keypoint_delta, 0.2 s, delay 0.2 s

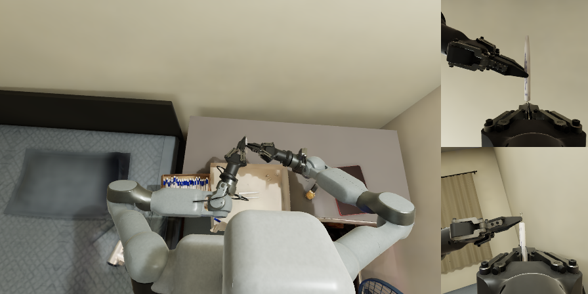R 121 987 394, -95 -17 26, 22 24 95, 9. L 104 935 403, 38 0 93, -90 23 37, 4. Camera 1289, 1 93 36, 100 -1 0

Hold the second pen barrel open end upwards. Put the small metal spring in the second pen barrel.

R500500500502502509498498492 L500501500487503505514495494
